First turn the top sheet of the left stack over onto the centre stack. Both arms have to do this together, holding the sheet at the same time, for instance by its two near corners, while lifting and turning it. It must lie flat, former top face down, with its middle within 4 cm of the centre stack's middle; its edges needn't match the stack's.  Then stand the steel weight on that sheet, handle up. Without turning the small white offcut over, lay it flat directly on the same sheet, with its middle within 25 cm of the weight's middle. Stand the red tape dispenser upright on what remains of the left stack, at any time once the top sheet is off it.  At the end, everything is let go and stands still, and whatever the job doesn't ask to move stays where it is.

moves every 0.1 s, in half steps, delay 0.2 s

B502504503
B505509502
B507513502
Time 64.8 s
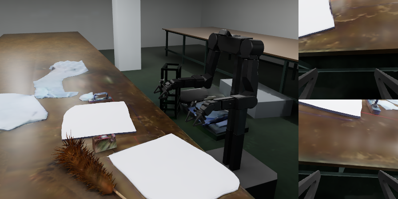C520 R510681779418552477464484592099e618659827 L562686653425555464465514593099e674660689

B509516502
B511518502
B512518502
B512518501
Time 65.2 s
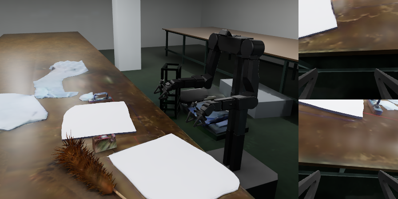C520 R510681775418552477464484592099e618659824 L562686650425555463465514593099e674660686

B512518501
B512518501
B512518502
B512518502
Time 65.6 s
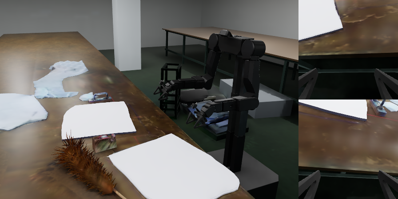C520 R510681770418552477464484592099e617659819 L562686645425555463465514593099e674660681

B512518502
B511518501
B511518501
B511518501
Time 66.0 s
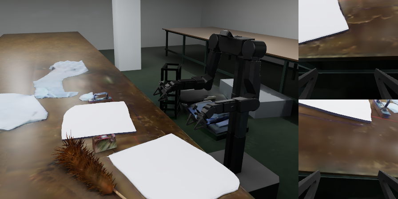C520 R509681765418552477464484592099e616659814 L562686639425555463464514592099e673660676

B512518501
B512518502
B512518502
B512518502
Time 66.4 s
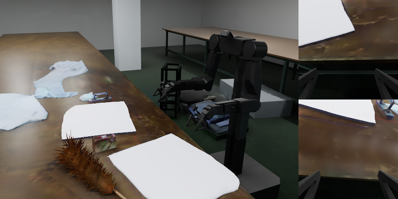C520 R508681759418552476464484592099e616659809 L561686634425555463464514592099e673660671

B512518501
B512518501
B512518502
B512518502
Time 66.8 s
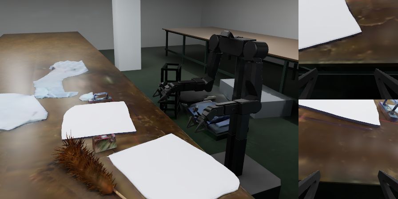C520 R508681754418552476463484592099e615659804 L561686629425555463464514592099e672660666

B512517502
B512517501
B511517501
B511518501
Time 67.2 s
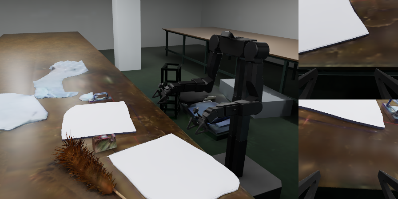C520 R507681749418552476463484591099e614659799 L561686624425555462464514592099e672660662

B511518501
B512518502
B512518502
B512518502
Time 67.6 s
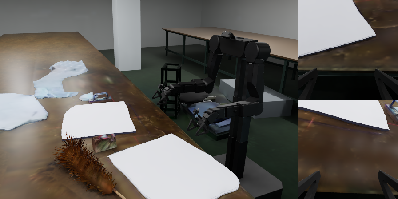C520 R506681744418552476463484591099e613659794 L560686619426555462463514592099e672660657

B512518502
B512518501
B512518501
B512518501
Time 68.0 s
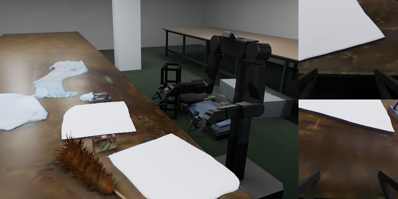C520 R506681738418552475462484591099e612659789 L560686614426555462463514592099e671660652

B512518502
B512518502
B511518502
B511518501
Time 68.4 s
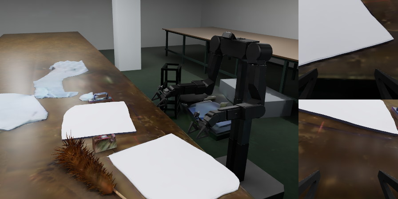C520 R505681733418552475462484591099e612659784 L560686609426555462463514592099e671660647

B511518501
B512518501
B512518502
B512518502
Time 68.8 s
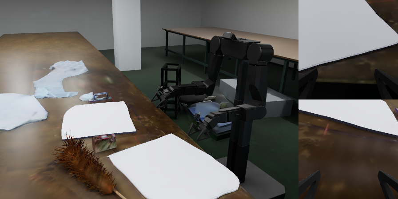C520 R505681728418552475462484591099e611659779 L560686603426555462463514592099e671660642

B512518502
B512517501
B512517501
B512517501
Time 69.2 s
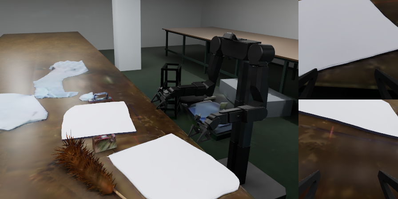C520 R504681722418552475462484591099e610659774 L559686598426555461462514592099e670660637

B512518502
B512518502
B512518502
B511518501
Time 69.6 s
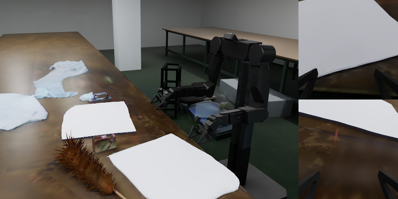C520 R503681717418552475462484591099e610659769 L559686593426555461462514592099e670660632

B511518501
B511518502
B512518502
B512518502
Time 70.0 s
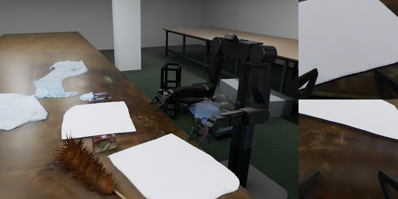C520 R503681712418552474461484591099e609659764 L559686588426555461462514591099e669660628

B512518501
B512518501
B512518501
B512518502
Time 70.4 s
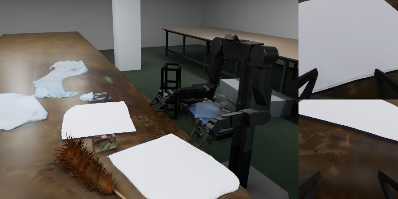C520 R503681706419552474461484591099e608659759 L559686583426555461462514591099e669660623

B512518502
B512518502
B512518502
B512517501
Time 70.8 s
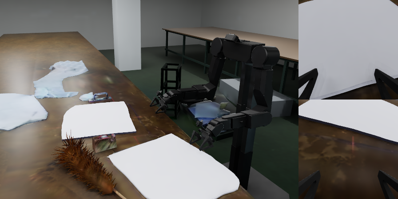C520 R502681701419552474461484591099e608659754 L559686577426555461461514591099e669660618

B512517501
B511517501
B511518502
B511518502
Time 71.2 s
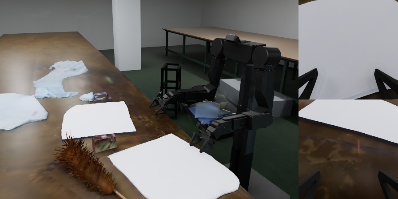C520 R501681696419552474461484591099e607659749 L558686572426555461461514591099e669660613

B512518502
B512518502
B512518501
B512518501
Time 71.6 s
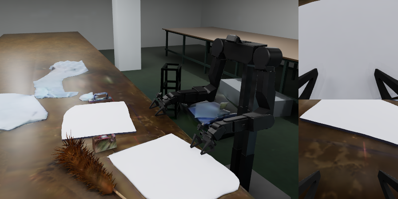C520 R501681690419552474460484590099e606659744 L558686567427555460461514591099e669660608

B512518501
B512518502
B512518502
B512518502
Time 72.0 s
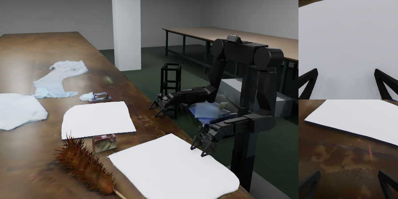C520 R501681685419552473460484590099e606659739 L558686562427555460461514591099e668660603

B512518502
B509513501
B507509501
B504505500
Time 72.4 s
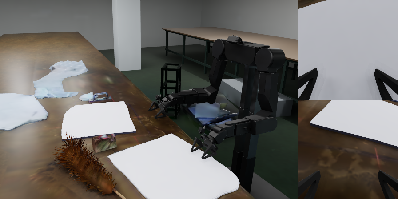C520 R500681679419552473460484590099e605659734 L558686557427555460460514591099e668660598

hold
hold
hold
R509494484508492497500 L507492494497506492500
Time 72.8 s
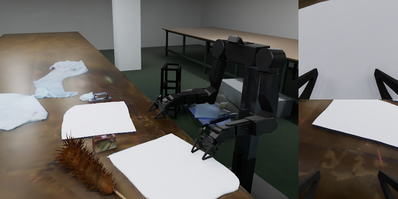C520 R500681678419552473460484590099e605659732 L558686555427555460460514591099e668660596

R519486469517484492500 L516482490497512483500
R533464438529466489484 L531452470488522473484
R540442417539454487484 L538430460483530464484
R534424406539450491481 L537416453482532463481
R536424402537450491490 L530414454483534464490
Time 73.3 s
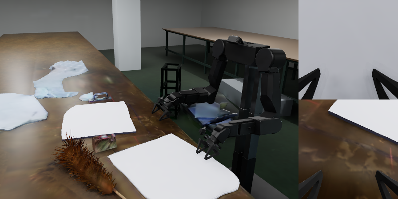C520 R508681670432567471443476579087e601658732 L565685553435569468475521595087e671657588

R541446405537448486485 L532432459485538465485
R540460406536446488490 L535450457485538465490
R539480410534446487486 L540474456491538463486
R543500410534446483491 L539490458495540463491
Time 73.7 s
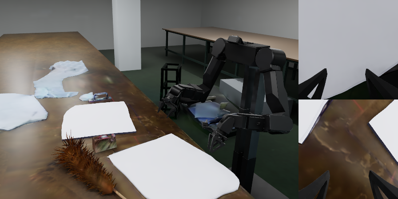C520 R518670652452583471416466542064e585653727 L573672546450584477509531595064e674645568

R549518408533444480487 L545512450498540462488
R549526402531442479492 L547524451500542462492
R546532409533444480488e420432415 L549530450500540461488e481414432
R545534411533446480492e417414407 L548530452504540462492e470416440
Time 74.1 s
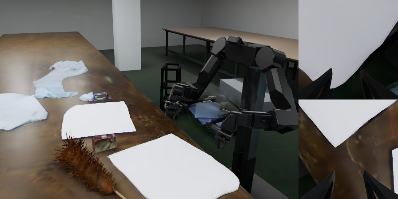C520 R529670634474594477404473495047e570645714 L582671541468594490548525584047e673631553

R533532427534448487489 L551526446500538462490
R534530430532454484493 L543526454502530466494
R530526448522470486494e473434411 L527520470502520477494
R511518470516484494500e474438442 L515512476500510485500e476462480
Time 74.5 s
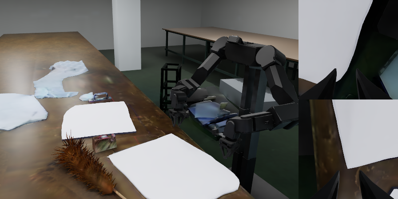C520 R538675617494599491413490452032e556631697 L591676534491600499577508564032e667618543

R488510501513492501500 L507506490501506494500e487470485
R489506504506500501500 L511498481495502496500
L506496487
L504498491
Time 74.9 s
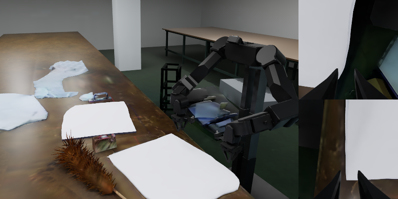C520 R542677611500600499419499442028e553622685 L594679532500600501582500557028e663613540

L504498491
L504498491
L503498493
L501498494
hold
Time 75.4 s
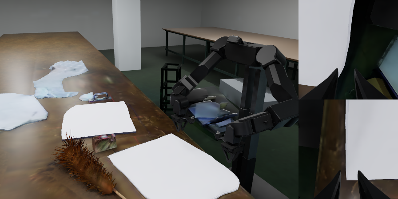C520 R542678611500600500419500442028e553622685 L595679531500600501582500558028e663613540

hold
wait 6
R502516501 L498518499500508500500
R502534501 L497534497498518499500
R502558505 L485552509505522503500
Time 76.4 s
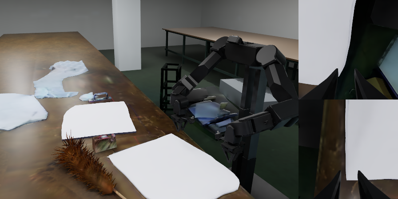C520 R542678610500600499419500442028e553622684 L596679529501600499583500556028e663613540

R507574508e503496488 L471568524509528504500e453494501
R510562511e501494489 L472550531510516502500e461478493
R499544517508500502500 L500532500494510493500
R492522507 L500522504
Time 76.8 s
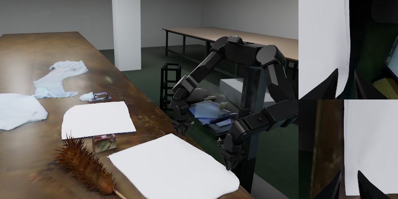C520 R544688609501600498419500441028e553621682 L594690529500600501590500543028e659613540

R496514505 L506522505
R498514508 L507520508
R498512508 L508518506e496496498
R498512508504500502472 L507516508501500498472e496496498
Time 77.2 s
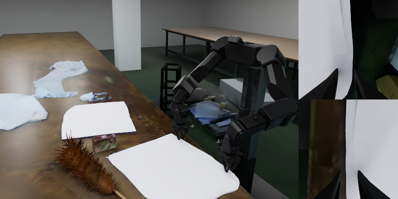C520 R543691610501600499419500442028e553620681 L593691529499600500591501541028e656611540

R498512508504500502472 L509516509502500496472
R501514512504500502487 L509516509502500496487
R499510511502500501492 L507516510502500496492
R503510508502500501492 L509514509502500496492
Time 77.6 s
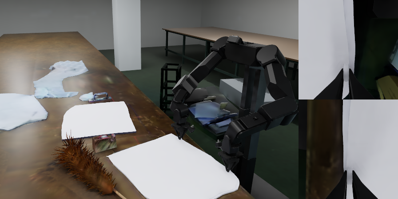C520 R542691609500600499419499442008e553620680 L592691528498600500591502541008e655610539

R505508504500500500492 L510514507502500496492
R505508504 L510514507
R505508504 L508512506
R504506506 L508512506
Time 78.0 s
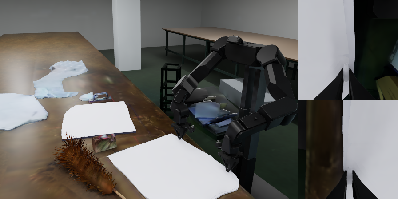C520 R542691609499600499419499441008e553620680 L592691528499600500591502541008e655610539

R504506506 L508512506
R502506505 L508512506
R502506505 L508510506
R500506504 L507510508
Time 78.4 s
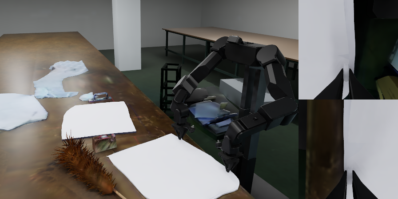C520 R543691609499600499419498441008e554620681 L592691528499600500591501542008e655610539

R500504504 L508510506
R500504504 L507510508
R501504503 L507512508
R500504504 L507510508
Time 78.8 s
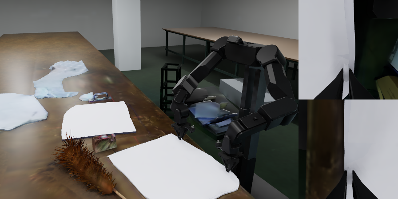C520 R543691609499600498419499442008e554621681 L592691528499600500591501542008e655610539

R501504503 L507512508
R500504504 L507510508
R501504503 L507510508
R500504504 L507510508
R501504503 L507512508
R500504504 L507510508
R499492502 L506500505
R499478502 L506490505
R491448496 L502466501500498500492
R481422489 L491446496
R469390477492500507492 L484418486496494509492e520460481
R463370470491500511492e457434507 L483398479495490511492e525442474
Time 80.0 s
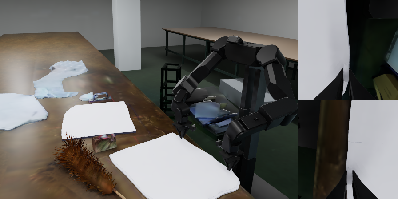C520 R545688612502600503419503442008e553621682 L594689530503600501591497542008e656609539

R461348460487498509505e447412500 L488378464488492508505
R448338470493494519500 L479372479493490510500
R462348472492498512500 L490378473490490508506
R467356481496496514500e451354493 L492376479492490507500
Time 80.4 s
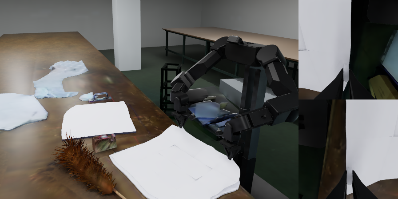C520 R543669610503600500418503442008e547612684 L594673531502600503588497548008e660602536

R468348483497496516506e457342493 L496372480490492507500
R471342487497496516500 L495368491492494507500e521400483
R489350506496496514500 L502364505493500506500e524398487
R505354522497500512500 L507360514491506505500
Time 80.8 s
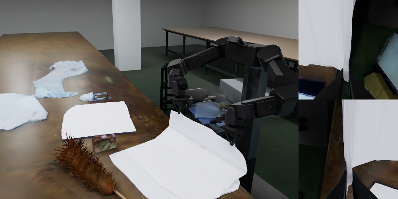C520 R539645608503600499418502443009e539589685 L594652529500600502583499556009e663588532

R508352539498500514500e490344546 L505368528495508506500
R510350544498498514500 L504372535495508506500
R517358554499500513500 L504374539493508506500
R523372559498502510500e517370565 L506380545493510506500
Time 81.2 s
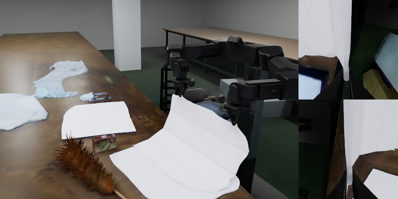C520 R541621614502600499416501446009e536565691 L595628534500600501584499555009e667571531

R525382571497502512500 L508394554494510504500
R524384577498504514500 L507404562497510503500
R529396586498504508500e537392587 L500408566494514504500
R525396589501504512500e550388589 L495410573494514504500
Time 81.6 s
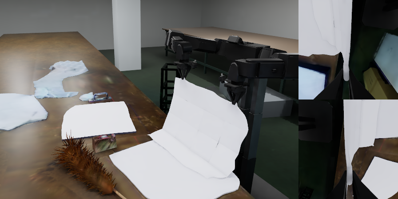C520 R546600626501600498413500450009e538544705 L596607544499600501585500552009e668551533

R524398592500506513500 L498412576494516504500
R527408589499506511500 L501416575494516504500
R531424591500506509500e567420590 L503428576494514504500
R527428589501506512500e576420588 L503438576494512504500
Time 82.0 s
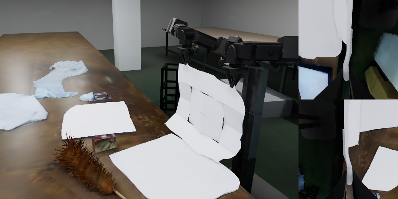C520 R551583644501600498410500455009e545528722 L595591558498600502589501546009e667536538

R530444593502504510500 L505454581495512502500
R527460594502506510500 L508466583495512502500
R529476595501504507500e568472591 L509476586495514502500e488450532
R529478595502504510500 L511480586494514504500e489450534
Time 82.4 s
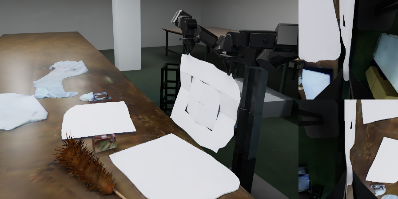C520 R556573661500600498408499460009e556519740 L594581572499600502591501542009e664526543

R531484596502506510500 L514486585493512501500
R532490594501504507500 L516492584495512502500
R530496584501502507500e572498577 L515500577494512504500
R525506575503504508500 L516508571494512504500
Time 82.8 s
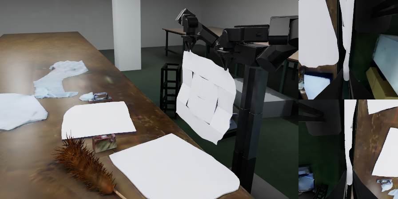C520 R561571679500600498406499465009e567518757 L595579589499600502592501539009e660518549

R521534551502502505500 L514534546495512502500
R515554529501498507500 L512556527495510502500
R513570515504498506500 L515578516499506497500
R514582508505498502500 L520588509498506495500
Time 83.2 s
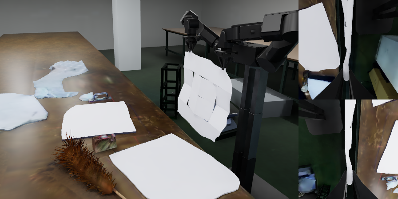C520 R563576691498600496405497468009e574521769 L594583599495600500594505535009e654515552

R515578507504496500500e463542499 L520584509498506495500e461554471
R512570508504496500500e462546500 L518576508498506495500e464560468
R509546504 L518552508502506496500
R508520502500496504500 L515526505
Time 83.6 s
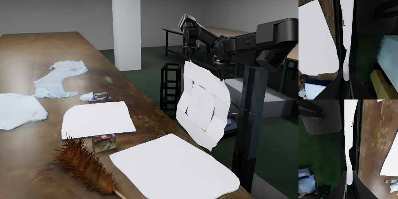C520 R564593692498600498405497469009e569527769 L595600600496600499594504534009e646522548

R503502499499496506500 L508508502
R504496500 L512504503
R503492499499498506500 L510500502
R503492499499498506500 L510500502
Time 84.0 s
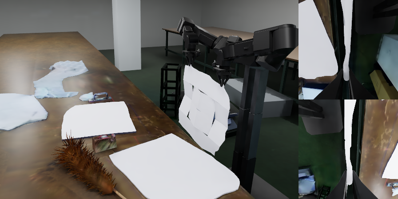C520 R565598693499600498405498468009e566531770 L595605601497600499594503533009e643526546

R501492498500498504500 L510500502
R501490498499498506500 L510500502
R499490497499498506500 L506498501
R501494498
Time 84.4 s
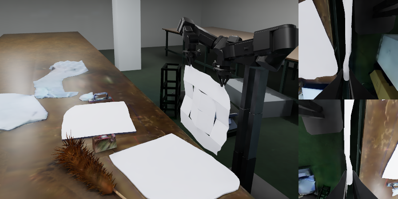C520 R565598693499600498405498468009e566531770 L596606601498600499595502532009e643527546

R496494498
R498496499
hold
hold
